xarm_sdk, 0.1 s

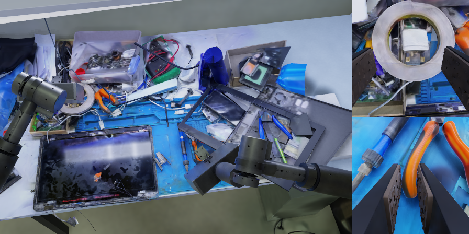R 396 -61 21, 52 17 -84, 48 -87 12, 14. L 627 311 83, 46 -5 -89, -10 -100 0, 65. Camera 39 61 912, 50 -7 -86, -14 -99 0
right.set_servo_cartesian([396.3, -60.7, 21.3, 171.7, -32.2, 33.4])
right.set_gripper_position(151)
left.set_servo_cartesian([627.0, 310.6, 83.0, 179.9, -27.7, -5.6])
left.set_gripper_position(713)

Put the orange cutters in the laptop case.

right.set_servo_cartesian([396.2, -60.5, 21.4, 171.8, -32.2, 33.3])
right.set_gripper_position(0)
left.set_servo_cartesian([626.7, 313.1, 81.4, 180.1, -27.3, -5.4])
left.set_gripper_position(715)
